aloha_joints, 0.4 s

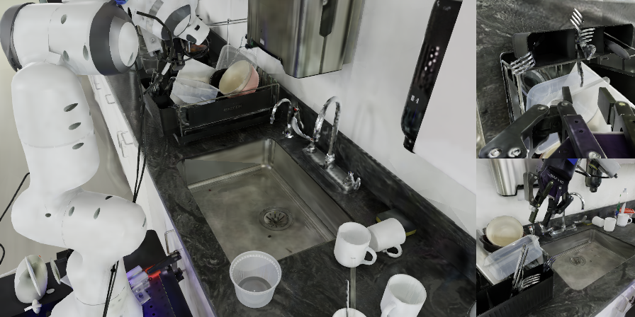R joints 51 4 1 -109 24 133 40, 370 562 300, -1 48 -88, 6 88 48, 30. Camera 34 -601 809, 36 72 -59, 90 -44 1
[0.894, 0.071, 0.010, -1.905, 0.425, 2.329, 0.693, 0.36]

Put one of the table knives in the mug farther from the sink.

[0.893, 0.108, 0.007, -1.866, 0.442, 2.333, 0.695, 0.36]
